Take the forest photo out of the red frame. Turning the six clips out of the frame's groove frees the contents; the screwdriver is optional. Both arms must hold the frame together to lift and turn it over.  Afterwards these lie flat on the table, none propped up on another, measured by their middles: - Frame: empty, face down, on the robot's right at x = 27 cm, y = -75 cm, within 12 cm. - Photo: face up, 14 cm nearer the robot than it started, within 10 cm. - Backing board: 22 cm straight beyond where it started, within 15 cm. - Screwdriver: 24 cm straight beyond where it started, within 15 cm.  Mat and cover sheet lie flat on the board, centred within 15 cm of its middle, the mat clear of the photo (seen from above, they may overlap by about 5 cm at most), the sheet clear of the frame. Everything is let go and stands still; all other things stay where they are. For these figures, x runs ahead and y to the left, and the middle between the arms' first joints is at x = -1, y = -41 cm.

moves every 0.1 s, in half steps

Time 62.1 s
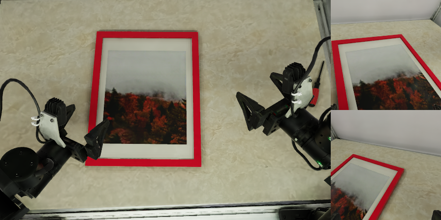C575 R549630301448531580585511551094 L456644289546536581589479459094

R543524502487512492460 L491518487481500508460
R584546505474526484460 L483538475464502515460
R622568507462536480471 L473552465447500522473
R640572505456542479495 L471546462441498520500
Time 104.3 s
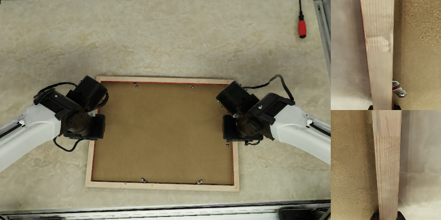C575 R552690283499600501600501497018 L446690286498600498600501495017

R533536453475494486500 L494504543506498505500
R533536453475496486500 L495502555509498503500
R531534454475496486500 L497502563512498504500
R533536453475496486500 L499502562514498502500
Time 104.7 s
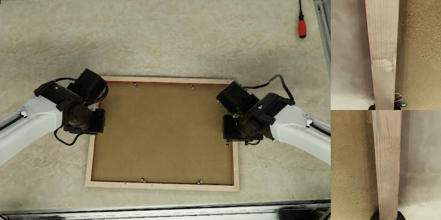C575 R552690283499600501600501497018 L445690289498600497600502495017

R533536453475496486500 L499502564514498502500
R533536453475496486500 L511500575518498497500
R531534454476494487500 L522500584520498491500
R531534454476494487500 L523500586520500491500
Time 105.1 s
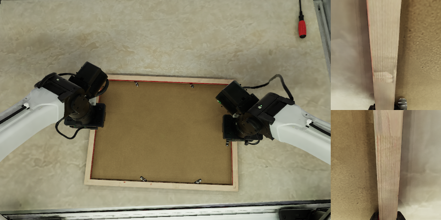C575 R551690283499600501600501497018 L445690294498600497600502495017

R531534454476496487500 L523500582519500492500
R531532457476496487500 L521500561515500494500
R530532455476494487500 L517500542514500495500
R521518473486496490513 L511500519508500497513
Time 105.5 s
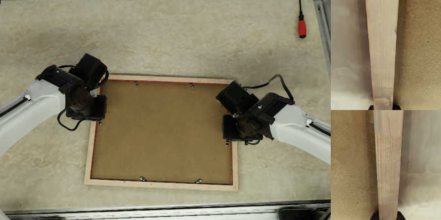C575 R552690283499600501600501497020 L446690299498600499600502495019

R514506488493496493513 L507498510503500498513
R509500499498496497509 L506496501500500500508
R500494507501496502500 L503496493496500501500
R499468508501496502515 L504470495497500500514
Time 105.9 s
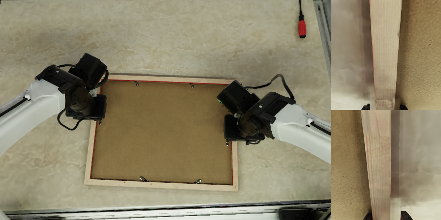C575 R553690283501600500600499496033 L446690299498600500600502495031

R498442504501494502515 L505444497497500500514
R497444502501494502509 L506446498497500500509
R498454501 L506454498
R502466496 L504468492
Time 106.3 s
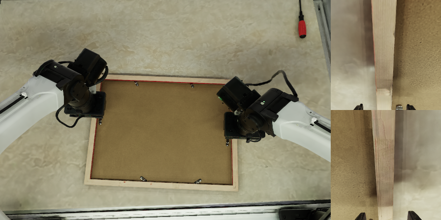C575 R552687284501600500600499496044 L446687300497600499600503495043

R503472498 L503474491
R502472499 L504474495
R501472502 L506474498
R500474503 L507476500
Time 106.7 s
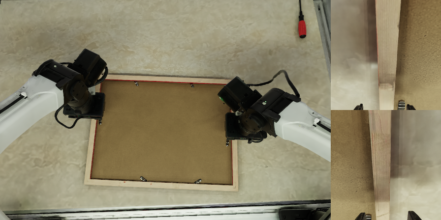C575 R553685284501600500600499498044 L445686299496600497600504495043

R498480504 L508478501
R498492501 L506484501
L503486500
R500504497 L503492500
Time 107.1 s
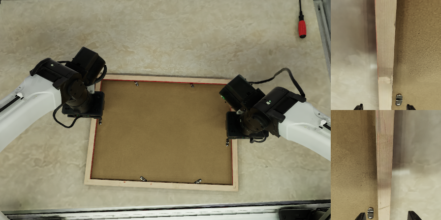C575 R552683284500600501600500499044 L446684299498600498600502495043

R500504500
hold
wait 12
R492480481497478500500 L518480515505522494500
R483456461497454500500 L535456529511546488500
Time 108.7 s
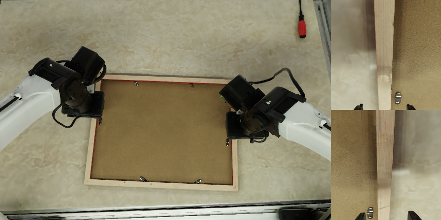C575 R552682284500600501600500502044 L446682300499600499600501493043

R468452437500424500500 L560450548518576480500
R457448418501402502500 L577452558522600475500
R452456407501390502500 L586474557522614475500
R459472402500384500500 L591496561522622475500
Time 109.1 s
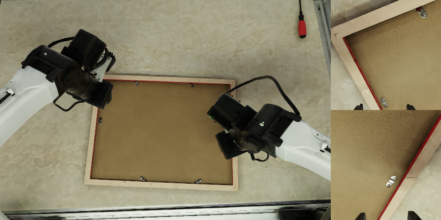C575 R544676273499600501589500545044 L457673309513599509589493455043

R465490400499384498500 L595514563522626475500
R467498401498382497500 L601518564525628473500
R465500405499382498500 L601518564527628469500
R463502409500382500500 L601518564529630468500
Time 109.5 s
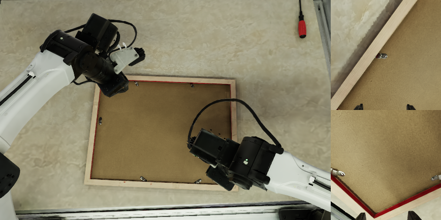C575 R536677258501600500550500587044 L471675320530595508550492414043

R466522416501392502500 L592534555527620469500
R467538425501402502500 L581552543521610473500
R478532454500434503500 L550550512510578483500
R483520480501460504500 L525536494502550489500
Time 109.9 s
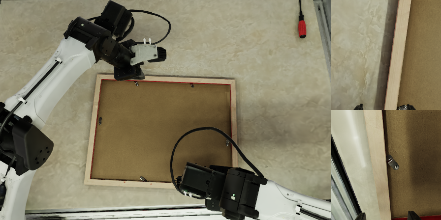C575 R531681246502600499508501600044 L483680329543590503506501400043

R492510499502482503500 L505518479497528495500
R497508502501492502500 L502504486497518495500
R498506501 L501504492497512495500
R500506500 L503504493497510495500
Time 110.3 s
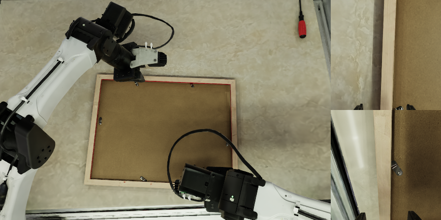C575 R530681245500600500503500600044 L484680327544590500498501400043

R502506499 L501510494497506495500
R503504500 L497514495
L496512498
L494512499
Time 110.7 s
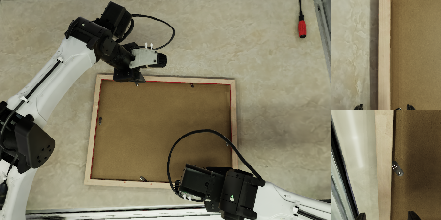C575 R530682245500600500502500600044 L484680327546589498496500400043

L494512499
L496512498
L499508498
hold
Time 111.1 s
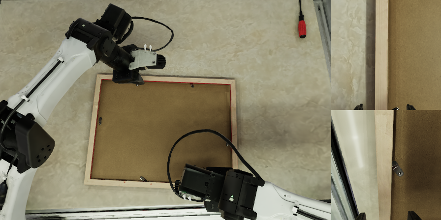C575 R530682245500600500502500600044 L483681326546589497496498400043

hold
hold
hold
hold
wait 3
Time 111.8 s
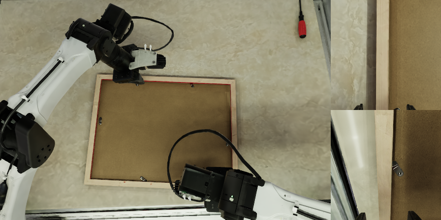C575 R530682245500600500502500600044 L484681326546589497496499400043

R492512499500500500488 L501512504501500502489
R484522499500500500488 L500524507501500502489
R483522500500502500492 L500526507500500503493
R484524499 L498530504
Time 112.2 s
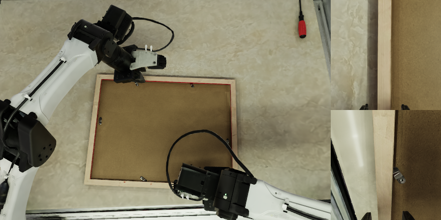C575 R530685246502600499502501600033 L484684327546589497496498400032

R484520499 L498528504
R486520498 L499520506503502500500
R491520497 L499516506
R493520497 L498520504
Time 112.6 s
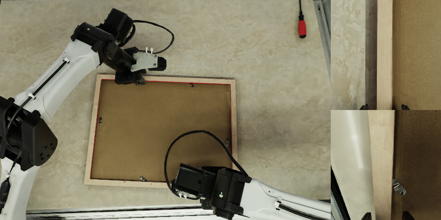C575 R529688246502600499502501600033 L484687327546589496496498400032

R493518497 L497522502
R495520496 L498522504
R495518496 L498520504
R495512496 L498512504
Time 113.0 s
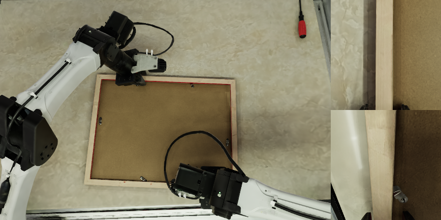C575 R529690246501600499502501600033 L484689327546589496496498400032

R495510496 L497510502
R495510496 L497510502
R495510496 L497510502
R495510496 L497510502
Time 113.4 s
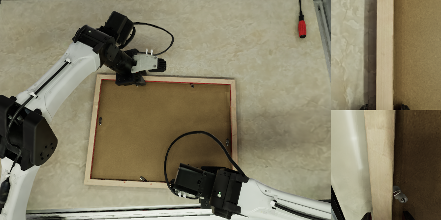C575 R528690246501600500503500600033 L484689327546589496496498400032

R496510498 L497510502
R496510498 L497510502
R496510498 L497510502
R496506498501502502485 L497508502501500502484
R496504498501502502485 L497504502502500503484
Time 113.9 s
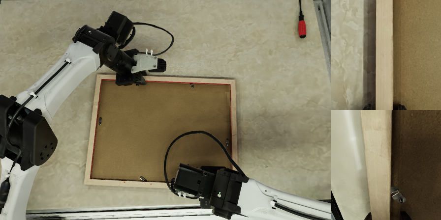C575 R528690246501600500503500600024 L484689327547588496495498400022

R499506488496500501490 L488522494498500511490
R503506483494500499500 L477538484494500519500
R491506487494500502500 L468554476491500526500
R478504489495500503500 L463570468487500531500
R462504490495500506500 L462568470487500531500
R448502492497500509500 L462568473489500530500
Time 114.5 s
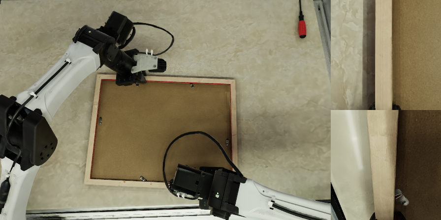C575 R527690246501600499503501600019 L484689327547588496495498400017

R437502493496500512500 L460566474489500530500
R433500495498500514500 L460566474489500530500
R432500496498500514500 L460566474489500530500
R428500499499500516500 L460568474489500530500
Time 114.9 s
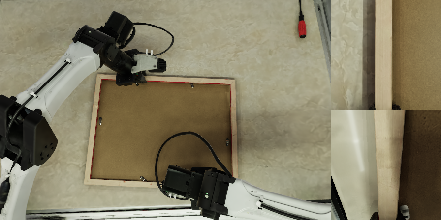C575 R521690245500600498502502600019 L484689327547588496495498400017

R429500510504502517500 L460566474489500530500
R435500519509504513500 L460566474489500530500
R439500518508504511500 L460566474489500530500
R440500515507504510500 L460566474489500530500
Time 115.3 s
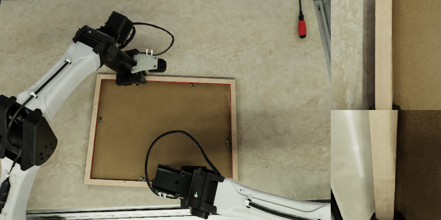C575 R515690246497600499503501600019 L484689327547588496495498400017

R454502510506502508500 L460566474489500530500
R464502511506502508500 L460566474489500530500
R493510505502502499500 L470544492495498521500
R514518500500502490500 L480522509502498510500
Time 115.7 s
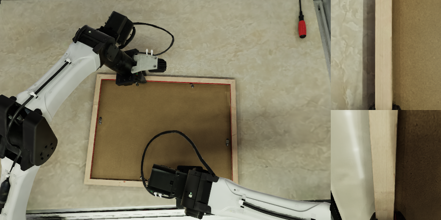C575 R513690246497600499503501600019 L484689327547588496495498400017

R525522497500502486500 L487508519506498505500
R549532490496502473500 L489510515506498505500
R575542485494502463500 L489510512505498507500
R570540485495502465500 L478512513506498508500
R569540486495502465500 L467512516506496508500
R569538486494502467500 L454512515505496511500
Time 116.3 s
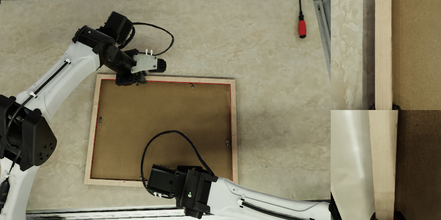C575 R513690246498600499503501600019 L484689327548588496495499400017

R569540486494502467500 L441514517504496512500
R567538485494502467500 L429516518503494518500
R563536485495502469500 L419518517501492519500
R563536485495502469500 L414518516502492520500
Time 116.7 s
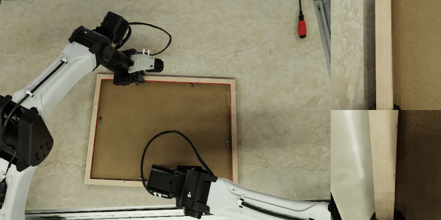C575 R513690247498600500502500600019 L483689327550586496494499400017

R564536487494502467500 L408518518503492522500
R564536487495502469500 L407520504496492522500
R565536484494502467500 L408522491491494526500
R566538483494502467500 L401522491491494526500
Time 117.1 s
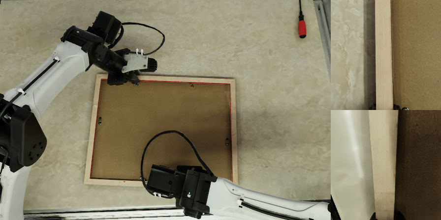C575 R513690247498600500502500600018 L478689328551586496494500400017

R565536484493502469500 L399522492491494526500
R567538485493502469500 L411522491491494526500
R565536484493502469500 L429520489493494525500
R541520486495502479512 L452510494497496519513
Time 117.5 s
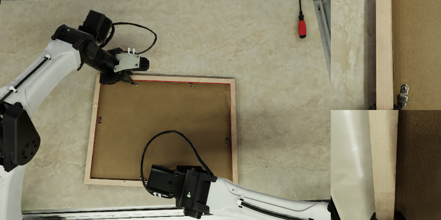C575 R513690247498600500502500600020 L473689328550586496495499400019

R523508491496500488512 L464502498499498516513
R513500494498502494509 L474496498498498511508
R505496504500502497500 L483494493497500509500
R505470504500502497515 L468468493497500509514
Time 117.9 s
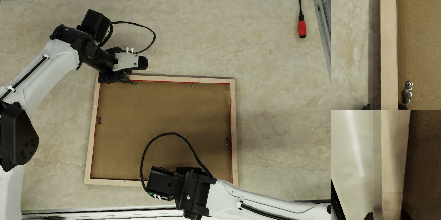C575 R513690245499600499502501600032 L472689329550587498495501400032

R507444503500502497515 L455442495497500509514
R505446504500502497509 L455444492497500509509
R503452505 L468444493497500507500
R505464504 L487448495
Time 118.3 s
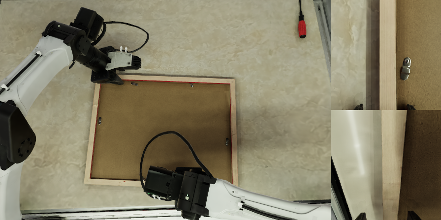C575 R513687245501600498502502600044 L466689329546589496496497400043

R505470504 L499446496
R501470504 L502448499
R499470506 L503448500
R499472506503502505500 L503452500
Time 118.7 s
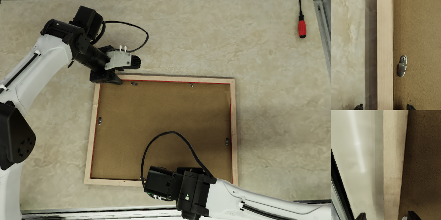C575 R514686245502600498502502600044 L466687329545589495495497400043

R497474507503502505500 L503458500
R499484506 L502470499
R498494504 L503484500
R501504502
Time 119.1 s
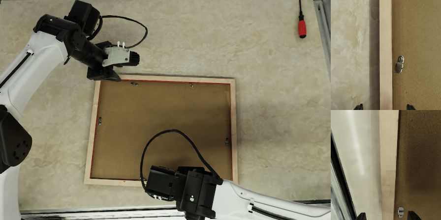C575 R513683246499600499502501600044 L466681329546589497495499400043

R500506500 L500508500
R500506500 L500508500
R500506500 L500508500
R500506500 L500508500
R500506500 L501508502
R500506500 L500508500
R500506500 L501508502
R500504500 L501508502
R500504500 L500508500
R502504499 L501508502
R502504499 L500508500
R502504499 L501506502
R502504499 L500506500
R502504499 L500506500
R536482531499500506500 L472484463499498506500
R569458564500500514500 L445462424501498512500
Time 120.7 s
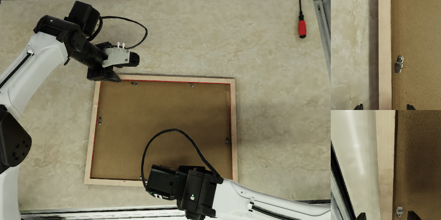C575 R516683248501600499504501600044 L465683326544589495495497400043

R595450602501500526500 L429454377502500520500
R593436623503496539500 L428430365510500522500
R571446633504488548500 L448434363519502523500
R558468635504482548500 L464462354516502526500
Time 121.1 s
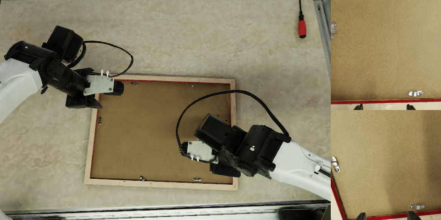C575 R535676269488599501513500599044 L454676303534594495495497400043

R537484640504478548500 L493490344509502530500
R521486646506476550500 L511504341507498531500
R492486652507474551500 L530508347507492531500
R467488659509474552500 L542508351507488531500
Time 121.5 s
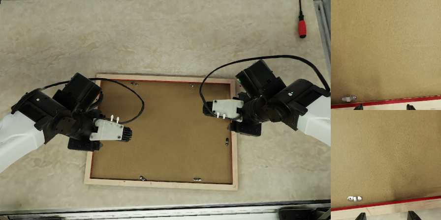C575 R544676294471596502514502599044 L458676276519598495488498401043

R439492660509476552500 L559510361507484531500
R424492653511478554500 L569518369507482531500
R403506641508480550500 L576534381506480530500
R392520632508482546500 L577552390503478529500
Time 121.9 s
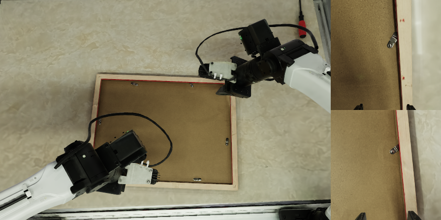C575 R536679319453588504510501600044 L472678253506600498485499401043

R414512580505484535500 L549542437503476522500
R440498537506486525500 L523520477505476514500
R467478501503488518500 L502498506508478504500
R473466499506490515500 L499490516507484500500
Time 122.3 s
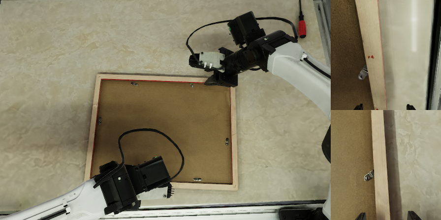C575 R530684327447585502507502600044 L477684246499600498490498401043

R474468501506490515500 L496492512506488501500
R476472500505492514500 L495492511504492502500
R478474500506492513500 L496492508503494500500
R482476503506494508500 L496494505
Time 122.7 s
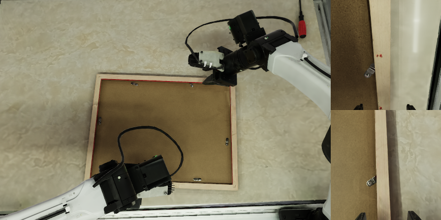C575 R528682326443582501505502600044 L477683247499600500494500400043

R490482502506496505500 L496496501
R495484503 L496496498
R500490503 L496496498
R500492500 L496496498
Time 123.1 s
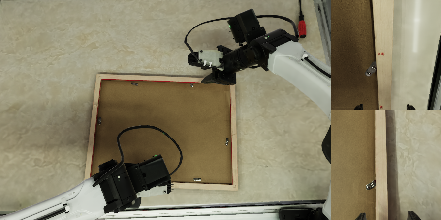C575 R528681327442581501503501600044 L477683248498600500495500400043

R502492499 L499496498
R502492499
R502496499
hold
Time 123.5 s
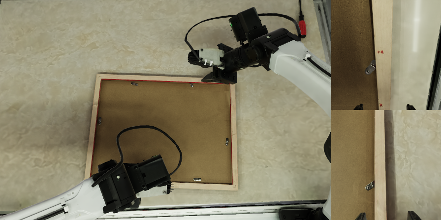C575 R527679327441581503503499600044 L476683247498600500495500400043

R503508498
R503510498
R503510498
R503510498
R502510496
R503508498
R502506499
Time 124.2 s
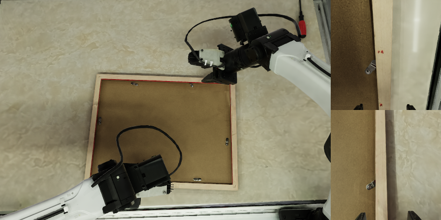C575 R527679327441581502503499600044 L476683247498600500495500400043

R502504499
R502504499
R495518496499500498489 L503514500500500500489
R491528494499500498489 L504526499500500500489
R491528494499500498492 L504526499500500500492
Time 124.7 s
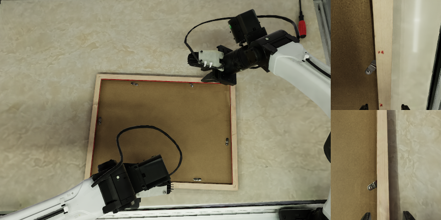C575 R527681326441581502503500600034 L477683248499600500495500400032

R492532499 L504536499
R494534502 L500544497
R498538504 L498548497
R498540501 L494550495
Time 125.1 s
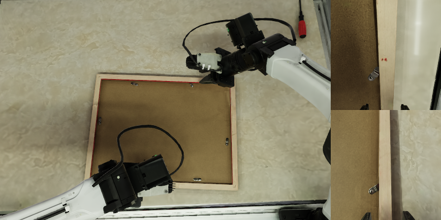C575 R526682326441581503502498600033 L478684248501600501495501400032

R498542501 L492550496
R498546501 L492550496
R500550500495502496500 L491552494
R500548500495502496500 L491550494
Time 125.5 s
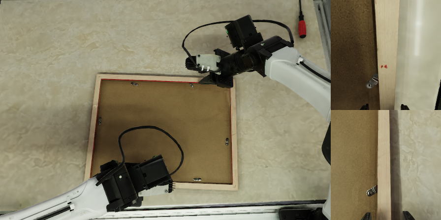C575 R526684326441580503502498600033 L478687248501600501495501400032

R502542499495502496500 L491544494
R502536499495502496500 L492536496
R502532499495502496500 L492532496
R502530499495502496500 L491532494497500507500
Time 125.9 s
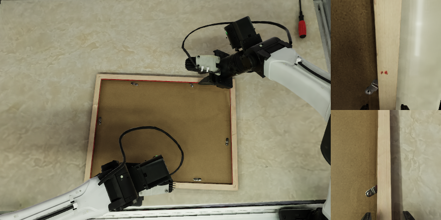C575 R526686326441580503502498600033 L478689248500600501495501400032

R502530499495502496500 L491528494497500507500
R502528499495502496500 L494518495
R502516499 L495512496
R500506500 L495512496
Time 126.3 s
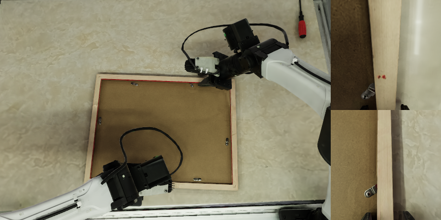C575 R526688326441581502502499600033 L477690248499600501495501400032

R500506500 L492512496
R500506500 L492512496
R500506500 L492512496
R500506500 L492512496
R500506500 L492512496
R500506500 L492512496
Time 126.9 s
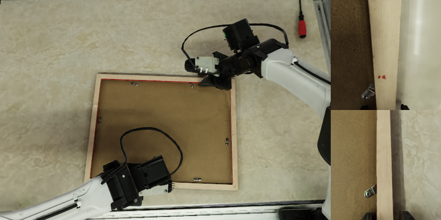C575 R526688326441581502503500600033 L477690248499600501495501400032

R500504500500500500484 L492508496500500503485
R502504499500500500484 L492504496500500503485
R508508504502502496490 L495512489495500503490
R515512511504504495500 L496516488495500503500
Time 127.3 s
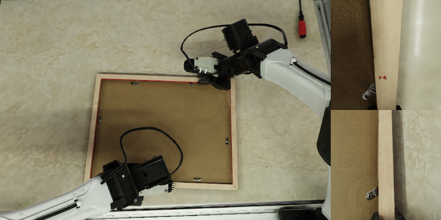C575 R525688326441581502502500600018 L478690248500600501495501400018

R502508513505504497500 L496524488495500503500
R489504512504502499500 L498532487494500502500
R478502510 L496532488493500505500
R466500511506500501500 L495532489493500505500
